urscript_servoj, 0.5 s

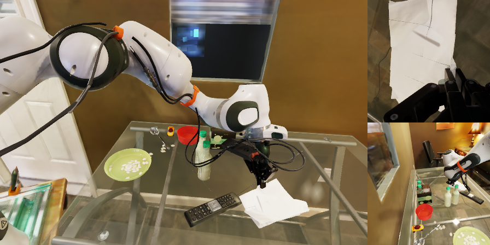R joints 14 58 -22 -72 -3 132 4, 767 -76 43, 6 -33 -94, 0 94 -33, 9. Camera 333 -388 546, 35 80 -50, 92 -39 1
servoj([0.2456, 1.0170, -0.3771, -1.2638, -0.0443, 2.3076, 0.0742])
rq_move(230)

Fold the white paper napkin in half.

servoj([0.2306, 1.1147, -0.3905, -1.1254, -0.0563, 2.2557, 0.0853])
rq_move(255)
